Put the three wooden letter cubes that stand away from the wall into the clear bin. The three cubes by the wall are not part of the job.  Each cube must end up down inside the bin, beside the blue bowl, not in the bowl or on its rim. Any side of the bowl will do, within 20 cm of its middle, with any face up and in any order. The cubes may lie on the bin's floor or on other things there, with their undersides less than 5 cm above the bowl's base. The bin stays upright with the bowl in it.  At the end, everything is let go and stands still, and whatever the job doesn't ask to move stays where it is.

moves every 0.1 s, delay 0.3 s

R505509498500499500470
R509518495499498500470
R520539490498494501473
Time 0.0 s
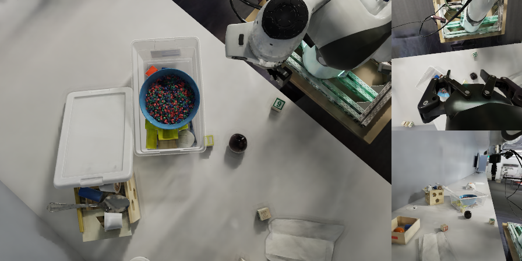C582 R539734323505599510568504427088e634668384

R529556484496490502482
R538570481494485503491
R543577481492481503500
R545580481491480504500
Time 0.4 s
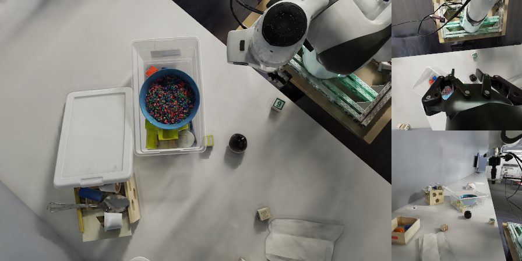C582 R542742321506599510571503430058e635669386

R545580481491480504500
R540572483492483504500
R534563484495487501500
R523540490495491502500
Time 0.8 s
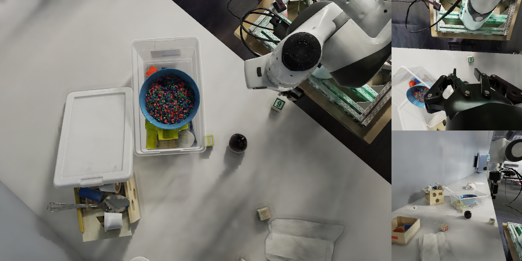C582 R554766315503600506582501443058e636672392

R514527492496495502500e365571610
R510520492495498502500e347593615
R511514490494500501500e369590599
R512510489494501500500e398581575
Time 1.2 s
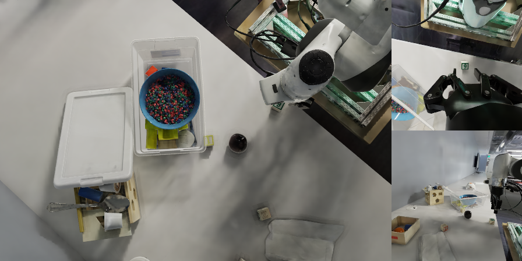C582 R561782313501600505588502453058e626677402

R511506489494501499500e432564549
R507500492495501499500
R502495498495502500500
R498494502497502500500
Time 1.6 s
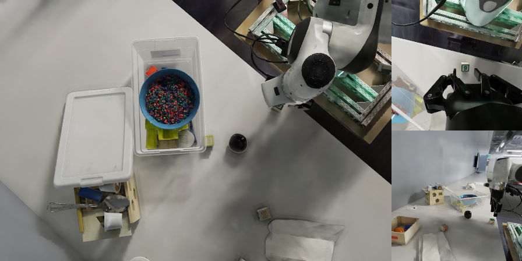C582 R563787311500600504589502455058e601688419

R499496502498502501500e504515510
R500497502e505511507
R499498501
R500498501e506510507
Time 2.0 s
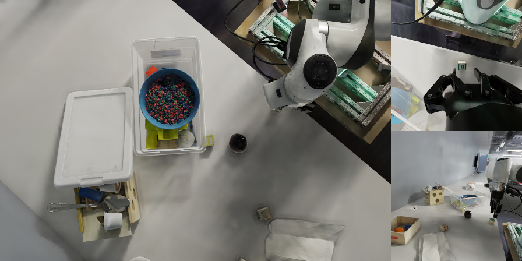C582 R564786311500600502589500455058e594694423

R501497500
R501498501e506509507
R501498501
R501498500e506509507
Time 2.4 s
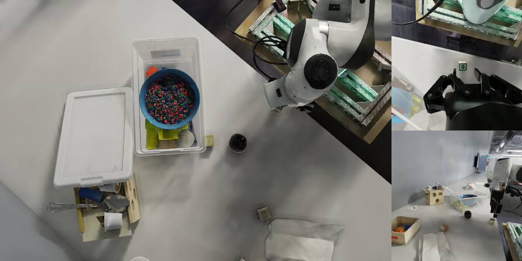C582 R564786311500600502589501454058e594695423

R502498500497500499500e507508506
R502498500e507508506
R502498500e507508506
R502498500
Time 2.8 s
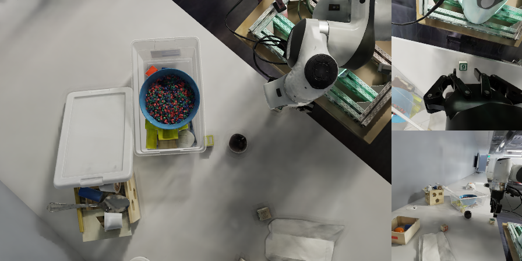C582 R563786311499600502589502454058e593695423

R501506501497499499500
R500513501497499499500
R500500500500500500500
R500500500
R500500499
R500500498
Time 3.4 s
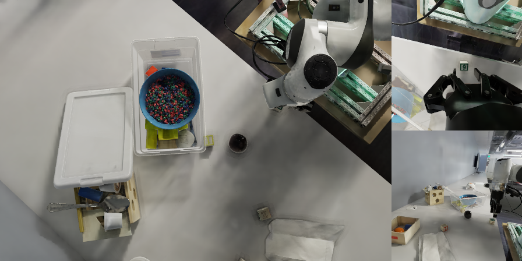C582 R563787311498600503589503454058e593696424

R500500497
R500500496
R499500495
R499500495
R498499497e500488492
R494495500502500501500e510478487
R489490505505501501500e525464477
R485485509507502501500e542447463
R500500500500500500500
R500500500
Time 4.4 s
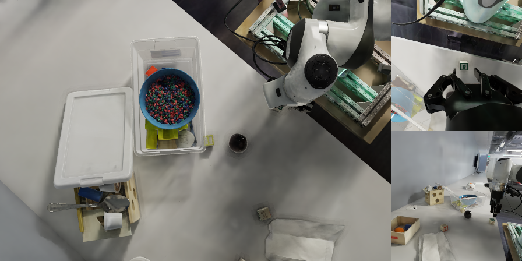C582 R562786311497600502588503453058e593695424

R502510500
R506514500
R507513499
R506509497e490500498
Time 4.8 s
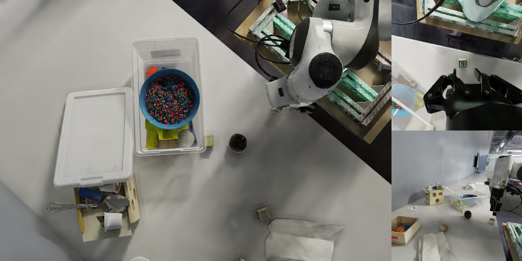C582 R563783310497600501588503452058e594694423

R503506496e490500498
R503505495
R502503496
R502503498
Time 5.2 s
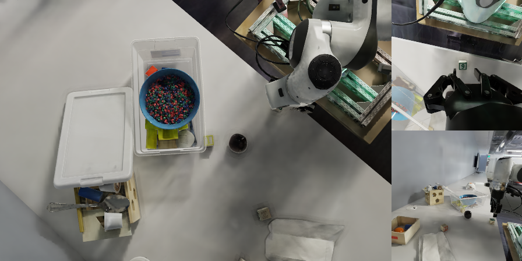C582 R564786310497600502588503453058e594695423

R501504499e497492494
R501504500e497492494
R501504500
R500503500
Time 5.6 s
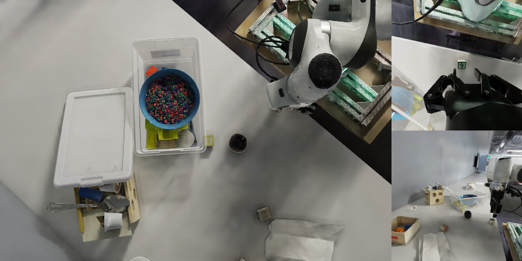C582 R564786309498600500588502452058e592696424

R500503499
R500503499
R499503499502499499500
R499504499503499499500
R497504500505499497500
R496504499507499496500
R494503498509500495500
R495503497511499493500e465470466
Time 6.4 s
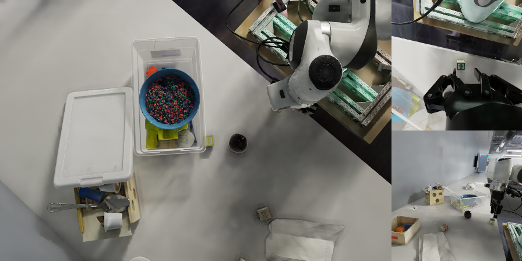C582 R565787310499600502589502454058e590695422

R495503498512500492500e463469460
R496503499514500491500
R496501499514500491500
R495501500513500491500
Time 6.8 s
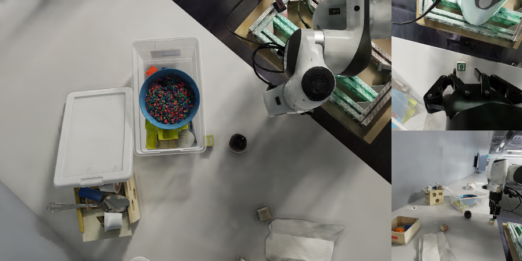C582 R565789309503599510590501456058e583689416

R495499500510500494500
R495498501507500496500
R497497502504499497500
R499496502502499497500
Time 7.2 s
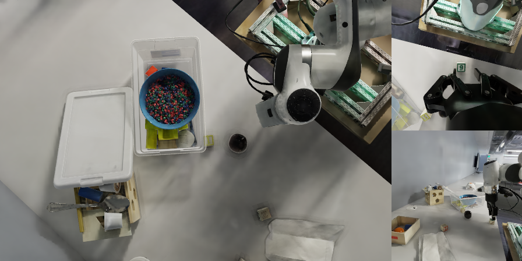C582 R564790308510597521590500456058e575683407

R501496502501499497500
R501495501500499496500
R500496501500499497500
R500497501
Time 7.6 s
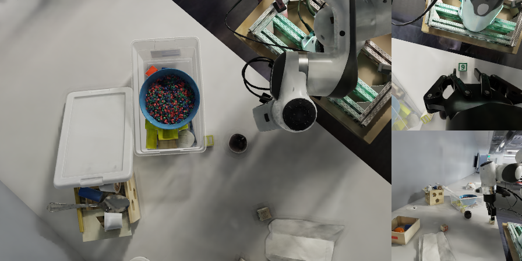C582 R563791308510597524590501456058e574680402

hold
hold
hold
hold
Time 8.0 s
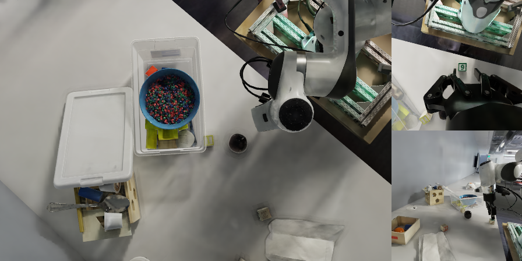C582 R563789309512596524590499456058e574680402

hold
Re511490494
Re521481488
Re530473481
R499502499e536468475
R499505500e537467470
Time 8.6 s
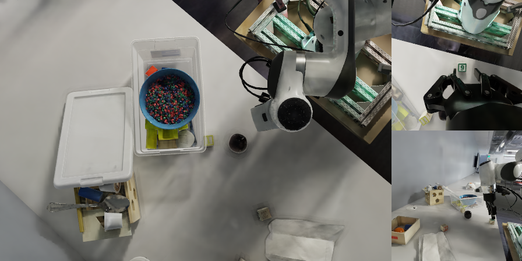C582 R564789309514596524590498456058e577678402

R500505500e537469468
R499504500e537473468
Re537477470
Re537481472
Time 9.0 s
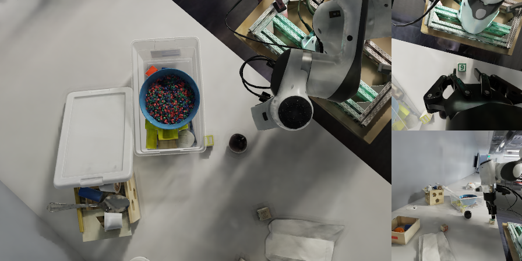C582 R564789309513596524590499456058e586671396

R499498499e538484474
R500498499e539487474
R501498499e539489474
Re540490472
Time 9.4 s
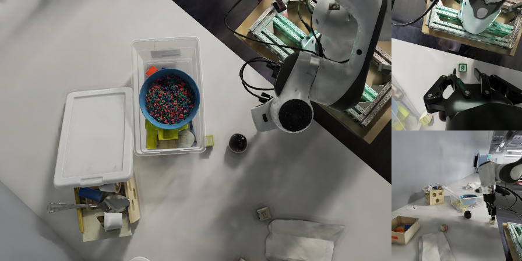C582 R563790309512596525590500457058e597664386

hold
hold
hold
R502500498
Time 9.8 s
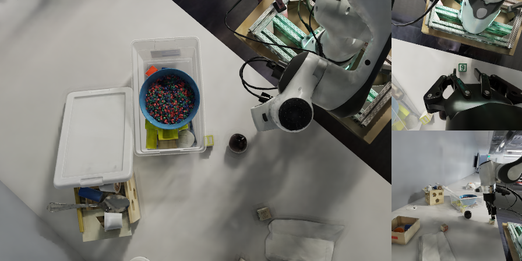C582 R563789309512596524590500456058e607661380

R502500498
hold
hold
hold
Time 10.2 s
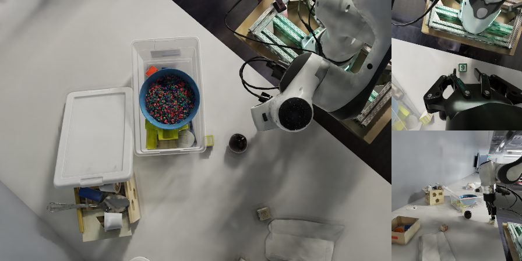C582 R563789309512596524590499456058e610660378

hold
hold
R498508503500502501500
R497515506500503501500
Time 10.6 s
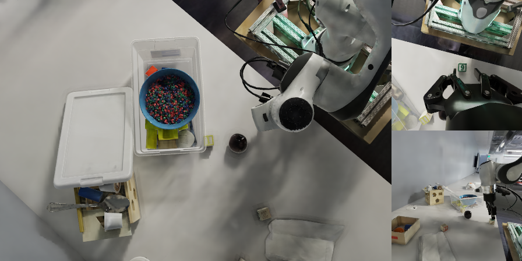C582 R563790309512596524590499456058e610660377

R498521508
R499524509
R500522508
R499519507
R498513505
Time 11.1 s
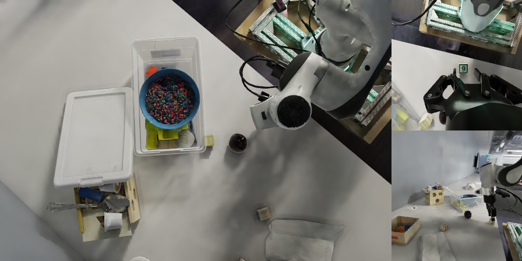C582 R563794310513597522589499454058e610660375

R497508504
R496503503
R496501503
R496501503
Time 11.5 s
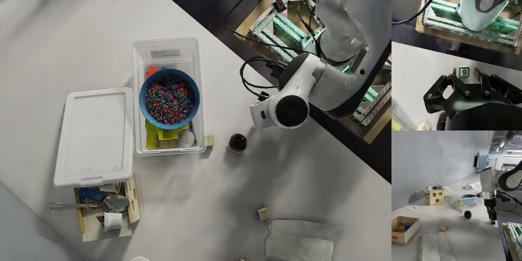C582 R564799311513596523589499454058e608659372

R496501503
R497501502500500501460
R499501501500500501460
R500500500500500501460
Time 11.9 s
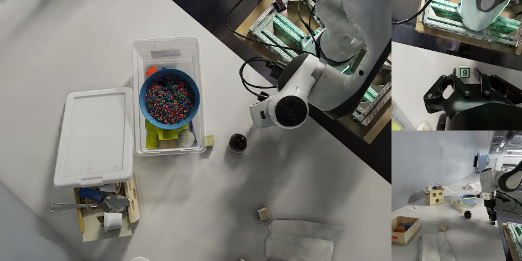C582 R564799312513596523589499454058e608659371

R501500500500501501460
R501499499500501500463
R502499499500501500471
R502499499500501500471
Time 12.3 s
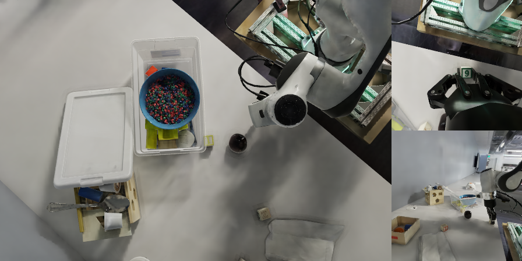C582 R563800312512597523589500455030e607659372

R501499499500500500471
hold
hold
hold
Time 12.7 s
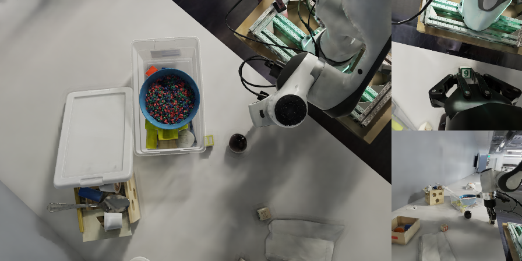C582 R563800312512597523589500454030e607659372

hold
R499491498
R498482496
R490465496
R481451496500499499490
R463443503498495498490
R449442511496492497490
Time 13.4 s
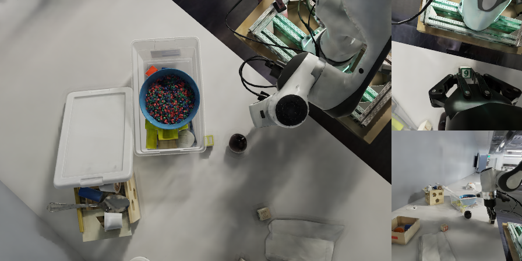C582 R563797311512597523589500454030e608659374

R436447522494488495490
R429453529494485494490
R427459532494483493490
R425463533494481493490
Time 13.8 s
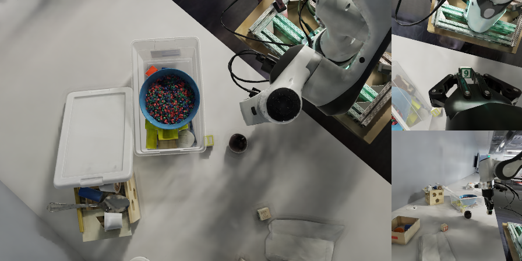C582 R550781312512597520591498458030e610661380

R424467533494480493490
R422471534495479493490
R420474534495480493490
R419476533496480493490
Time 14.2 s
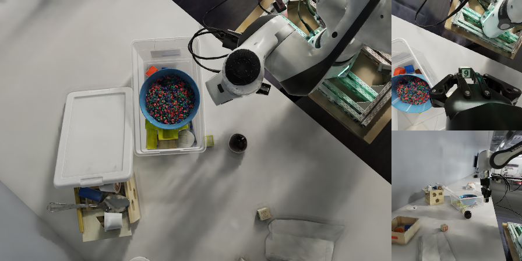C582 R532771320514598513595491471030e609662382

R419482530496482492490
R418487527497483493490
R425497523498485494490
R432505520500487495490
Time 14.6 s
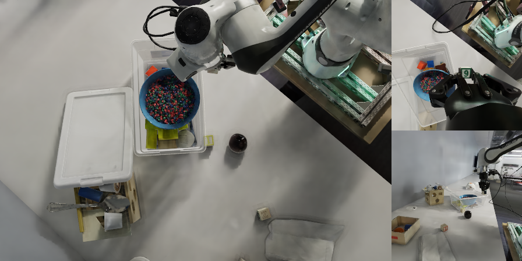C582 R507763333517598506598484491030e600660374

R448510512502490496490
R460511507503492497490
R474508501503494497490
R483504499501495498490
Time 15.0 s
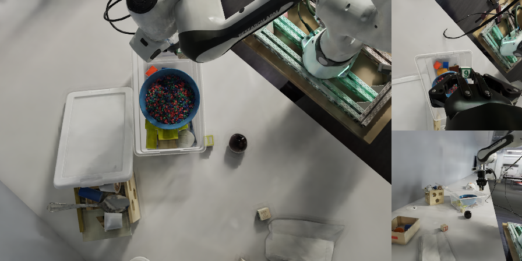C582 R489763341520598503598480501030e589659360

R490500498500496498490
R493497498499497499490
R495496497498497499490
R496497497498497499490
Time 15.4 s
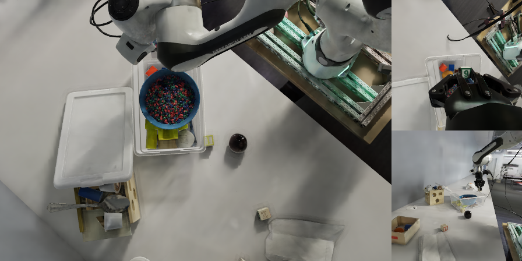C582 R483766342520598508598479503030e583661349

R496498497498498499490
R497500497
R498501498
R499501498
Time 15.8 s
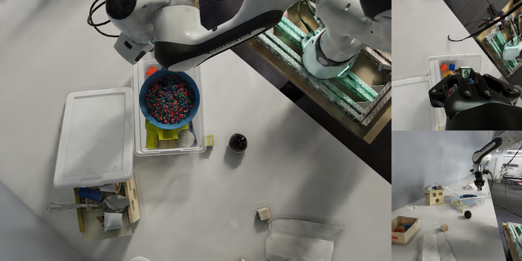C582 R483765342521598507598479505030e582661348

hold
hold
hold
hold
